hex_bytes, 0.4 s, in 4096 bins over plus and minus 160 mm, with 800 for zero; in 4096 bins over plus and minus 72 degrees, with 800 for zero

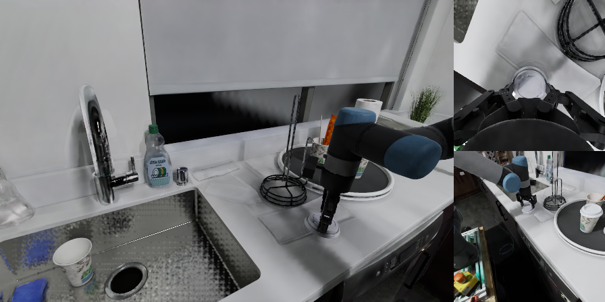R 279 408 469, -4 100 -3, 46 4 89, 72. Camera 459, 1 41 91, 100 -4 0

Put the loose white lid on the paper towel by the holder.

81270C8367E57EB7092D3
